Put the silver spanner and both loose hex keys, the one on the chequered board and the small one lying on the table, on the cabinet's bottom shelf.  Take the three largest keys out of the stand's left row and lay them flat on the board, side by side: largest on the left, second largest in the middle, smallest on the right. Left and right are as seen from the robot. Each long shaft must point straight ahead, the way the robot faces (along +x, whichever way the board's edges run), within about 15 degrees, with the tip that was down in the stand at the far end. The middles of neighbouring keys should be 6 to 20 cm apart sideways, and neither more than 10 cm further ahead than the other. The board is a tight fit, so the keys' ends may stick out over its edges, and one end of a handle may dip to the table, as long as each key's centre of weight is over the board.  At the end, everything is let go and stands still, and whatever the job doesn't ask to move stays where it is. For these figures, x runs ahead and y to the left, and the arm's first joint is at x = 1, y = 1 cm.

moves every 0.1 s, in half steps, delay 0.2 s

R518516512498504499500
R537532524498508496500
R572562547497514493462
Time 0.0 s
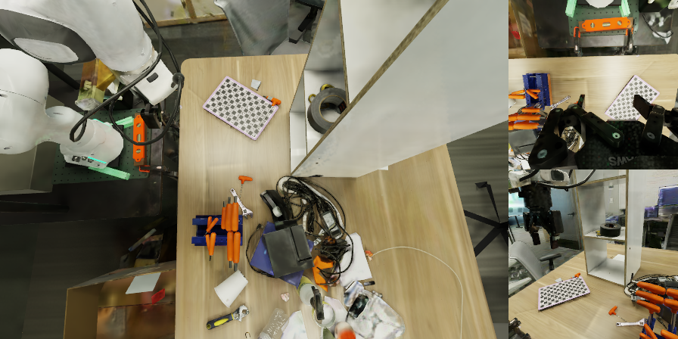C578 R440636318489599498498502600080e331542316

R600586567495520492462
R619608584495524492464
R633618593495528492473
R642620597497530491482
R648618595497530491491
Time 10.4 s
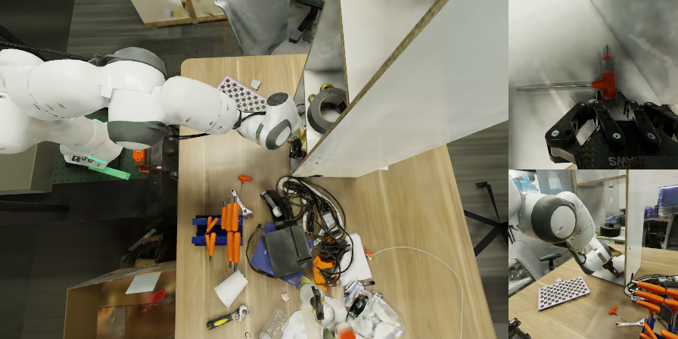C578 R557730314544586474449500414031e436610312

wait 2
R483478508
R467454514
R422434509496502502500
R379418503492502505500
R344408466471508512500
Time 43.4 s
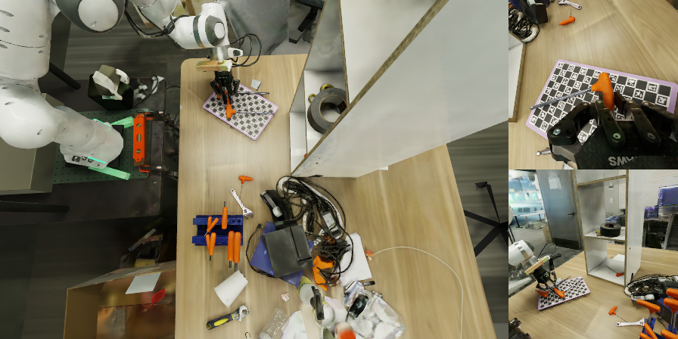C578 R473722372512572432407532518021e413582360

R521514509499496494490
R517514506498496496515
R513512506497498498515
R507508504498498499515
R503504502500500500509
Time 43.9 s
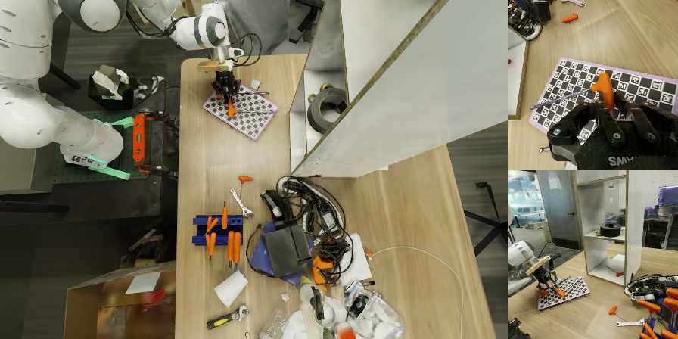C578 R474723373514572432407534516024e413583361

hold
hold
R497498498
R497498498
R497498498
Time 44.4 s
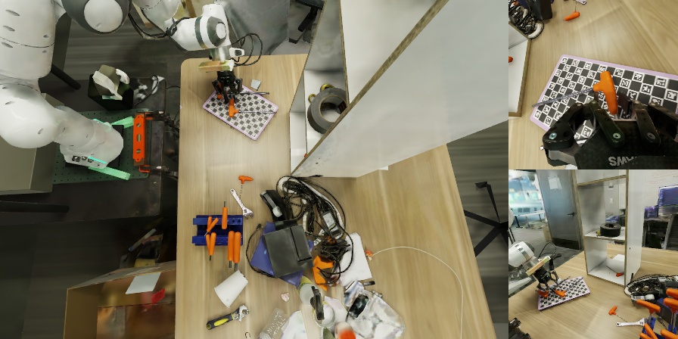C578 R476724373515572432407534516036e413584362

R497498498
R497498498
R497498498
R497498498
R497498498
R497498498
R496498500
R496498500
R494498501
R494498501
R487474506
R480448513
R478422486493496510500
R479404458489494521500
R489412403482488539510
R502426361478486552510
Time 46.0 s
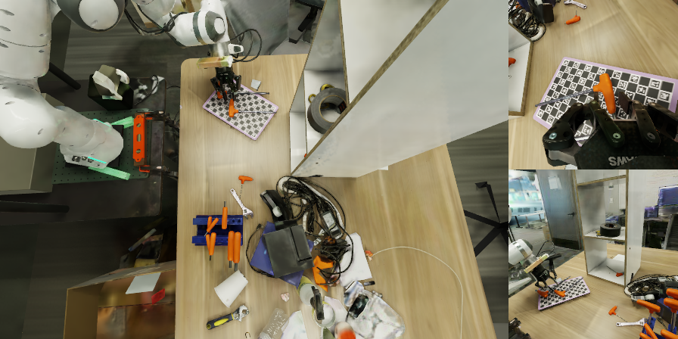C578 R474719374514571431407533515036e412582360

R509444332477484561508
R511454324478484567500
R513456325481486571500
R514454331482486569500
R517452337485486571500
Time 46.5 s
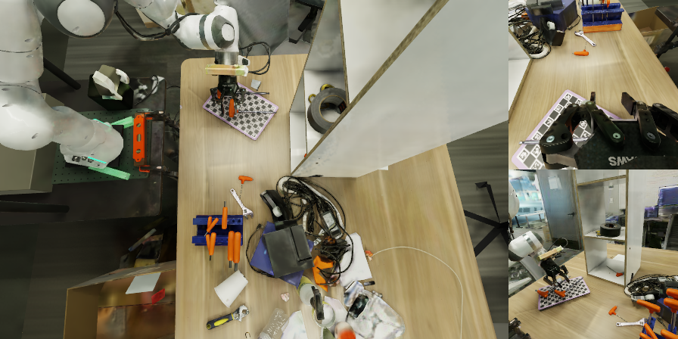C578 R476706347498562421400501504046e414575351

R522450340486486570500
R528450342488488571500
R534452341491488570500
R538458339492492571500
R540462338492494571500
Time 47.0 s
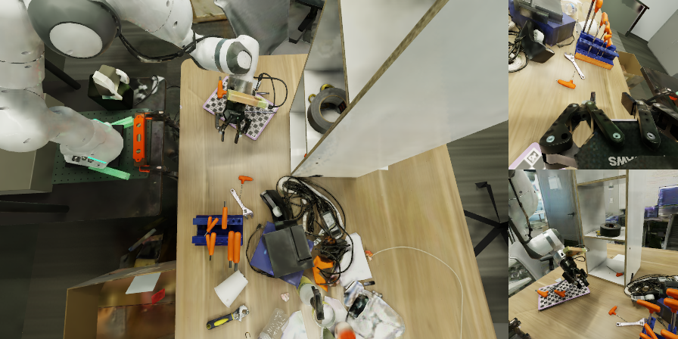C578 R477696311475547415412453500046e420576340

R541466336494496572500
R543468337496496573500
R537474343497498567500
R529480348499500561500
R510496366499500542500
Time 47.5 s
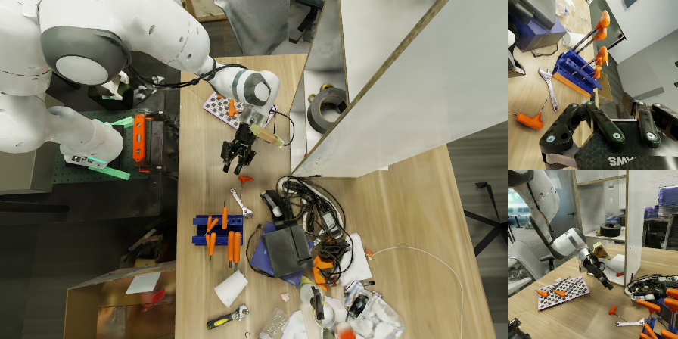C578 R480687279458530414442419500046e426582330

R494508384499500528500
R489514414497498515500
R492516438498494506500
R502514463499492502500
R509510482500490500500
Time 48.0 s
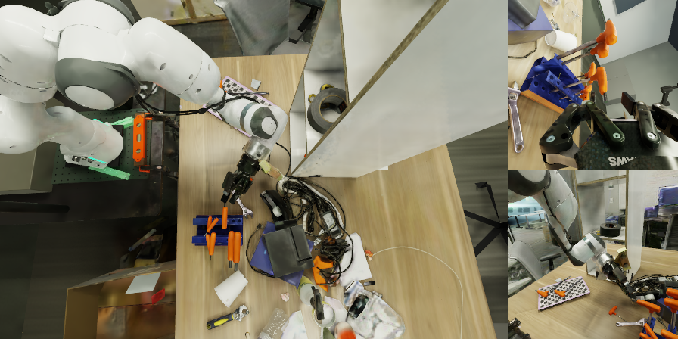C578 R477687257450521416458409502046e430587323

R514506493500490500500
R516504494500492500500
R515504495500492500500
R515504495500492500500
R512504496500492500500
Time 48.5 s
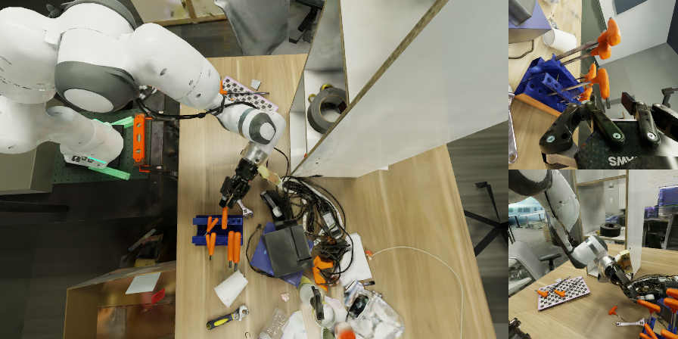C578 R476688256451521416459409502046e430587322

R509502497
R504500498
hold
hold
hold
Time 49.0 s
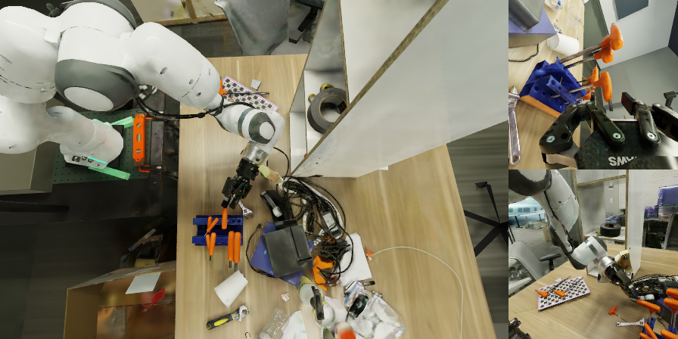C578 R478688255454521414459409500046e430587322

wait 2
R497502493500502500491
R495502485499502502491
R492504478499502502493
R490508475
R490512475
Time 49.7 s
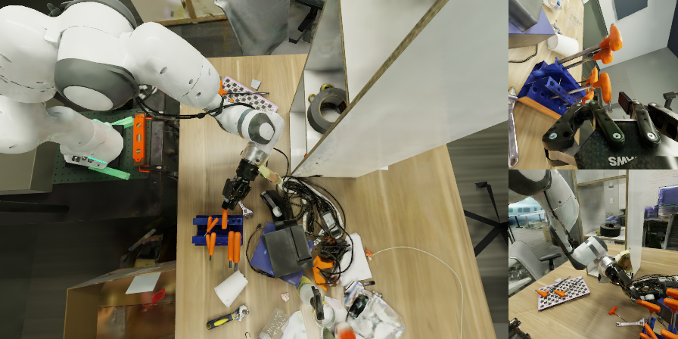C578 R478688254453520414459409501037e430587322

R490512475499502502500
R493510481
R496510488
R499508494500502500463
R499506497500500500463
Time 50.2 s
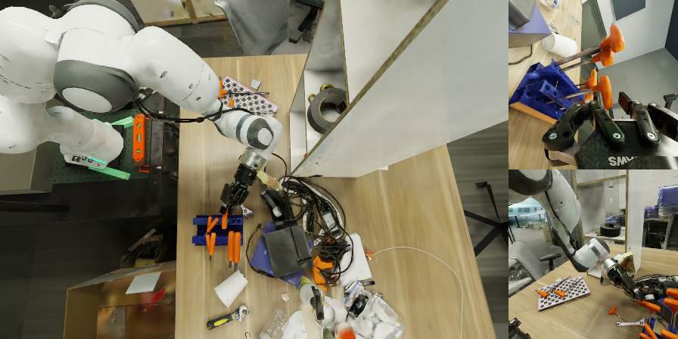C578 R476688250453519414460408502037e430587321

R501506498500500500466
R499506497500502500475
R499506497500502500481
R499506497500502500481
R499506497500502500482
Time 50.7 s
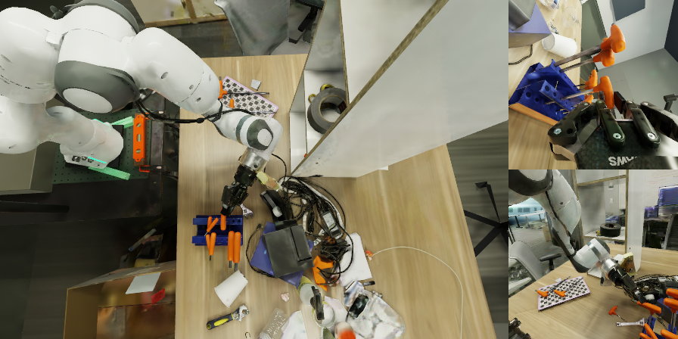C578 R476689250453518414460408502019e430588321

R500506500
R500506500
R500506500
R500506500
R500506500
R500506500
R500506500
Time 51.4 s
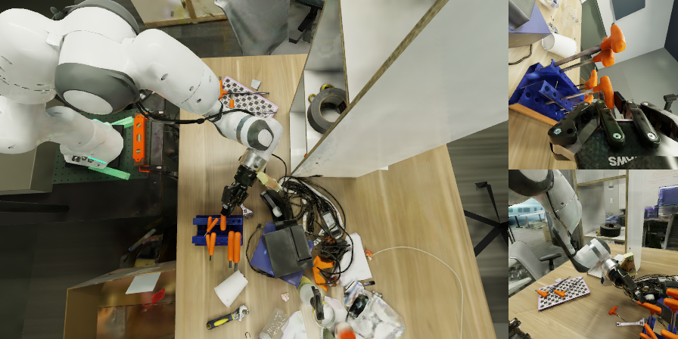C578 R476689250453518414460408502019e430588321

R500506500
R500506500
R501488503498500499490
R501472506494500501490
R501434506
R501398506
R501362506
R500340507
R498334522500496496490
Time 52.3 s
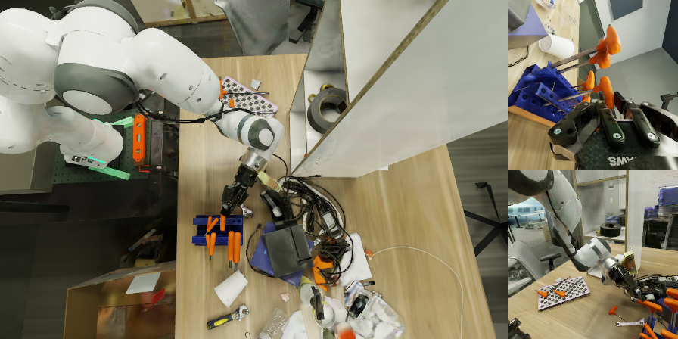C578 R477683249452516414461408504019e429585321

R493338536501494491490
R494400587501492477490
R494462634501488465490
R490518670499488454490
R488554685499490447490
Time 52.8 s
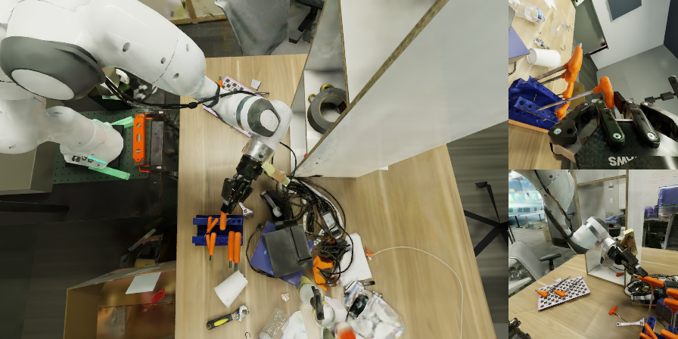C578 R480664254454520414455411503019e423574322

R488570680499490440490
R491572673498492432490
R492574664497494427490
R494576660498496422490
R497580660503500418490
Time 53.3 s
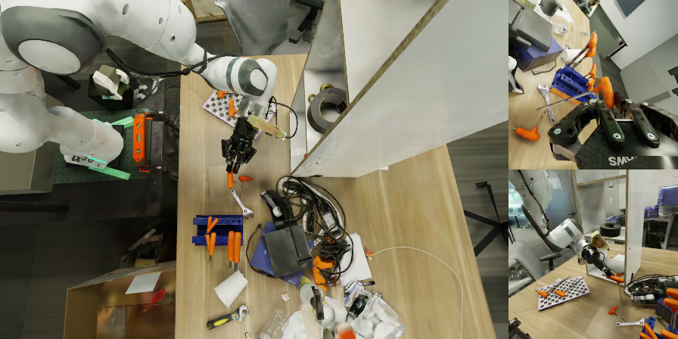C578 R482677287470533410427432499019e419572332

R500584659509502416490
R501586658519508415490
R502584656526512415490
R505584655537520417490
R506584654543524418490
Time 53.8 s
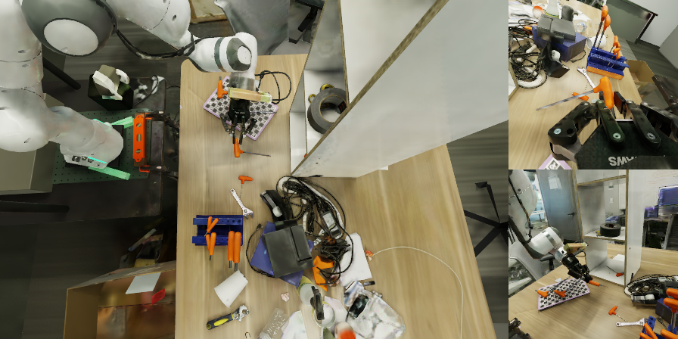C578 R485697321495550413402482495019e418575343

R506586646549528424490
R503588640549530432490
R496584595535524453490
R491578554518516471490
R493560522508510484490
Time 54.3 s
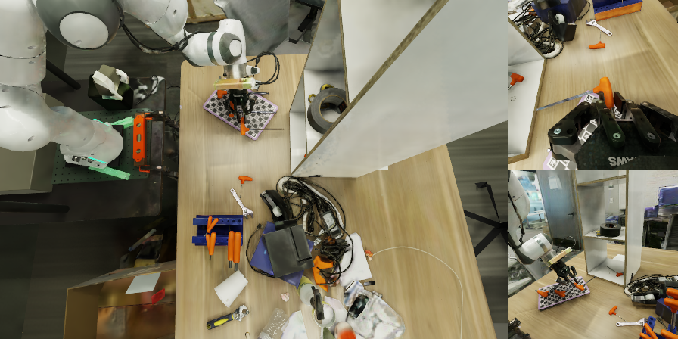C578 R489715346511570430403523508019e417577348

R501542510502506489490
R508518505499502490490
R510502507498500492490
R508496505500498493490
R506496506499498494490
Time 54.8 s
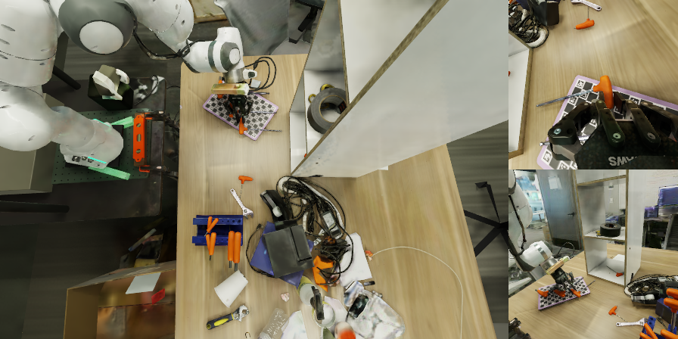C578 R487725351511574433406529516019e420583350

R504496505499498494490
R504496505499498494490
R504496505499498494514
R502494504500498496513
R501494503499500497513
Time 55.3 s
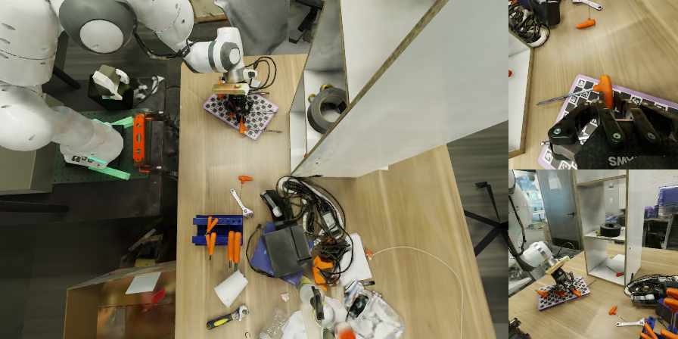C578 R488726351513573433406530516019e420583350

R498494499498500499506
R496494495
R496494495
R496494495
R496494495
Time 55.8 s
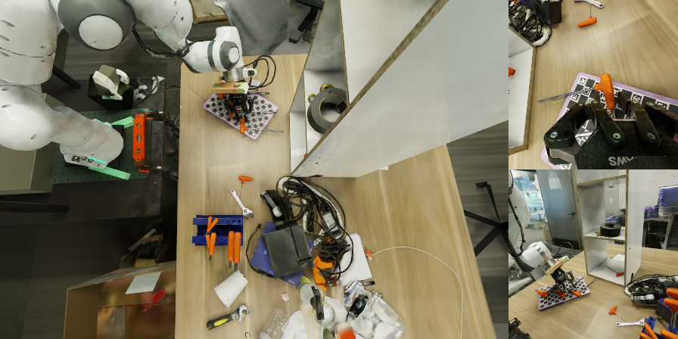C578 R488726351514573433406532515032e419583352

R495494497
R495496497
R495496497
R495494497
R497494498
R497494498
R498494499
R498496499
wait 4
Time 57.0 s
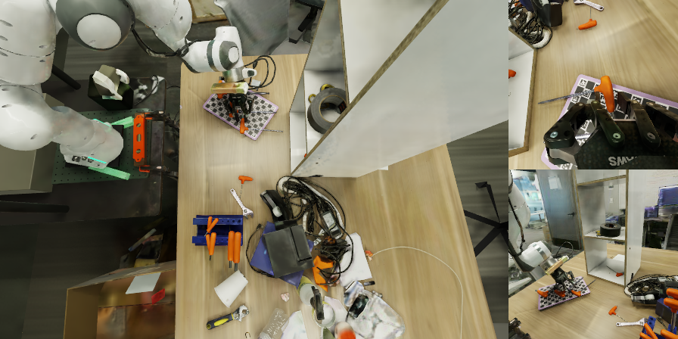C578 R488725351514573433406532515032e418581351

R492474509
R485446516
R480434487510516485500
R479430455518534471500
R481452407530554457505
R488480375540566449505
R491498356545574446500
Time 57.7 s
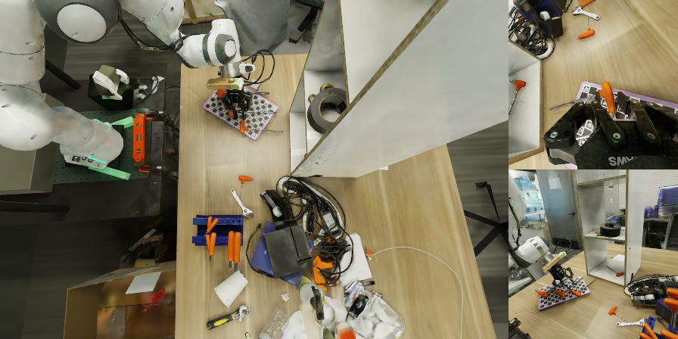C578 R486715348514574434414542528032e415574347

R491508351545578446500
R492508357545582446500
R496506366544584447500
R500504371542586449500
R501502372541586451500
